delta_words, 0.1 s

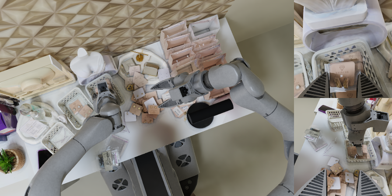R 43 1153 146, -63 77 -12, -38 -18 91, 63. L -189 1330 182, -23 90 37, 95 12 28, 57. Camera 1386, 0 99 12, 100 0 0

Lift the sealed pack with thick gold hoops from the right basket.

R right 0 tipaway 0 close 1 L left 2 down 1 away 1 tipaway 0 close 1
